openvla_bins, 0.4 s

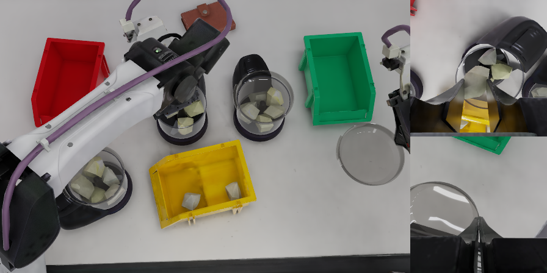R 324 0 751, -16 -4 99, 91 -39 14, 3. L -69 -68 825, -23 -14 96, 88 -45 15, 29. Camera 868, 0 -36 -93

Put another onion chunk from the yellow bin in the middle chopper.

128 128 128 128 128 128 0 127 130 134 125 127 128 80
